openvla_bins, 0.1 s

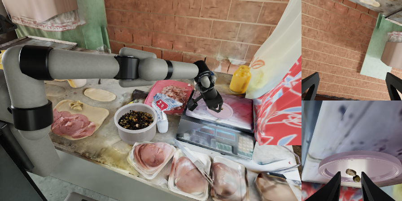R 301 36 841, 51 65 56, -12 -59 80, 27. L -612 -303 785, 26 -27 93, -94 13 31, 89. Camera 681, 0 -79 -61

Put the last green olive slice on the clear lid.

127 125 125 128 128 128 80 128 128 128 128 128 128 252
